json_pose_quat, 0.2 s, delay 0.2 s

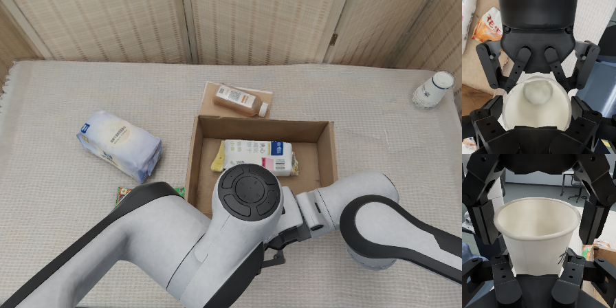R 321 -32 170, -32 90 -29, 94 34 0, 55. L 325 -43 207, 0 1 -100, -94 -33 -1, 85. Camera 215 -27 876, 41 1 -91, 2 -100 0
{"right": {"position": [0.321, -0.032, 0.170], "rotation": [0.487, -0.461, -0.658, -0.343], "gripper": 0.055}, "left": {"position": [0.325, -0.043, 0.207], "rotation": [0.004, -0.816, 0.578, 0.000], "gripper": 0.085}}

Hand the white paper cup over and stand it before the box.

{"right": {"position": [0.311, -0.102, 0.138], "rotation": [0.475, -0.483, -0.643, -0.357]}, "left": {"position": [0.319, 0.005, 0.219], "rotation": [0.002, -0.812, 0.584, 0.001]}}
